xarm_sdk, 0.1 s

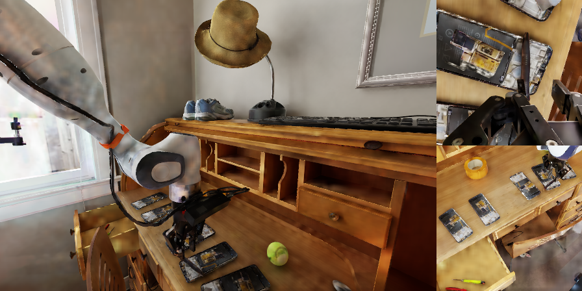R 535 -290 237, -2 -2 -100, -100 5 2, 33. Camera 232 -642 638, 78 60 -19, 61 -79 0
arm.set_servo_cartesian([535.5, -290.0, 236.6, 179.0, -1.3, -93.0])
arm.set_gripper_position(329)

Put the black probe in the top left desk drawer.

arm.set_servo_cartesian([543.2, -286.8, 234.8, 180.0, 0.2, -92.5])
arm.set_gripper_position(322)
